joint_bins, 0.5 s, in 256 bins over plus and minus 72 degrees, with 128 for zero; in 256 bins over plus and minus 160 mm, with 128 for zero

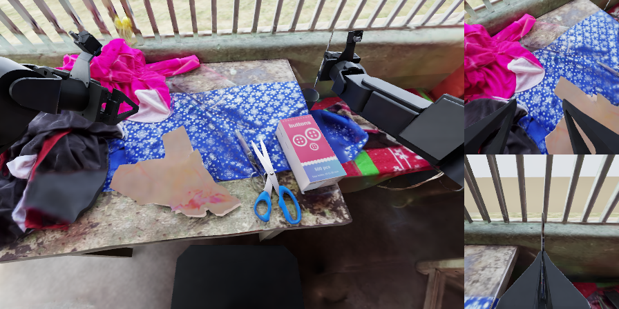R joints -51 33 63 -58 -65 -14 -9, 805 -282 263, 99 11 -10, 11 -99 0, 2. L joints 26 -61 -31 118 63 12 -60, 531 273 322, 57 -30 -76, -47 -88 -1, 73. Torso joints 46. Base. Camera 220 23 627, 50 0 -86, 0 -100 0

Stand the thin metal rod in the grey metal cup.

132 118 128 152 129 141 112 0 128 128 128 128 128 128 128 188 128 128 128 128
